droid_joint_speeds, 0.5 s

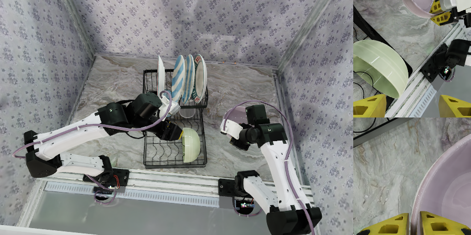R joints 11 50 53 -72 -11 -57, 169 -239 165, 30 25 -92, 91 -36 20, 7. L joints -62 66 69 -45 14 -32, 127 -1 275, 15 -75 -65, -61 -58 53, 41. Camera -195 -22 947, 49 3 -87, 9 -100 1

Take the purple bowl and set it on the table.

[-0.31, 0.20, -0.39, 0.36, -0.19, -0.15, 1.00, 0.21, -0.13, -0.49, 0.25, 0.42, 0.58, 0.55]
